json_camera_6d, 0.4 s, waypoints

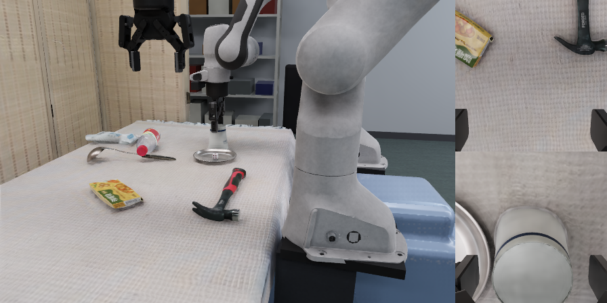R -35 -84 1297, 0 96 29, 20 -28 94, 76. L -136 -161 733, 0 96 29, 95 9 -29, 85. Camera 372, 0 -96 -29
{"right": {"position": [-0.035, -0.084, 1.297], "rotation": [-0.980, -0.059, 0.191, 0.200, -0.281, 0.939], "gripper": 0.076}, "left": {"position": [-0.136, -0.161, 0.733], "rotation": [0.302, -0.275, 0.913, 0.953, 0.086, -0.290], "gripper": 0.085}}

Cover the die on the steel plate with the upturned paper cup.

{"right": {"position": [-0.033, -0.083, 1.296], "rotation": [-0.980, -0.060, 0.190, 0.199, -0.278, 0.940], "gripper": 0.076}, "left": {"position": [-0.136, -0.161, 0.733], "rotation": [0.302, -0.275, 0.913, 0.953, 0.085, -0.290], "gripper": 0.085}}
